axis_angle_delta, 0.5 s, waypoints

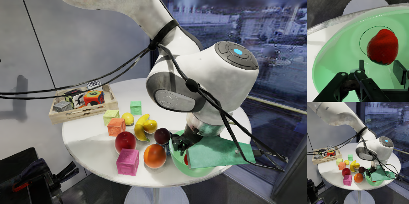R 566 -260 33, 20 25 -95, -77 64 0, 51. Camera 253 -419 400, 60 63 -48, 72 -69 -1

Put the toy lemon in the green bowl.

position: -0.2 2.0 9.1; rotation: -0.37 0.13 0.92 5.6; gripper: 5.1
